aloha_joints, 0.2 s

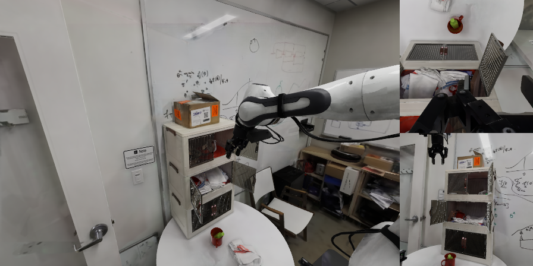R joints 4 -19 -2 -125 6 121 -8, 521 41 763, 26 10 -96, -15 99 7, 63. Camera -21 505 1105, 84 -44 -31, -47 -88 -2
[0.067, -0.332, -0.026, -2.179, 0.109, 2.113, -0.137, 0.73]

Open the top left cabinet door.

[0.052, -0.266, -0.052, -2.129, 0.102, 2.221, -0.183, 0.65]
